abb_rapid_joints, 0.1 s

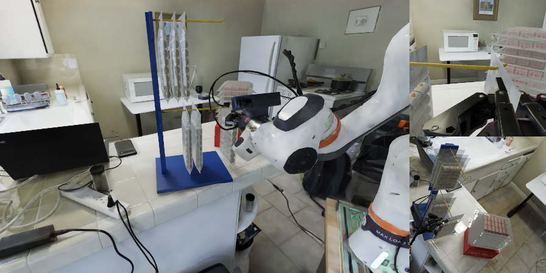R joints 0 -20 29 -150 -95 111 -47, 511 23 246, 71 -70 -2, -70 -71 2, 5. Camera 264 652 466, 46 -78 -42, -86 -51 0
MoveAbsJ [-0.4,-19.8,28.7,-149.9,-95.3,111.2,-47.2], vmax, fine, tool0;
g_MoveTo 4.9;

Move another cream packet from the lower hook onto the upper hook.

MoveAbsJ [1.0,-31.9,25.0,-155.1,-93.2,115.5,-51.7], vmax, fine, tool0;
g_MoveTo 0.1;
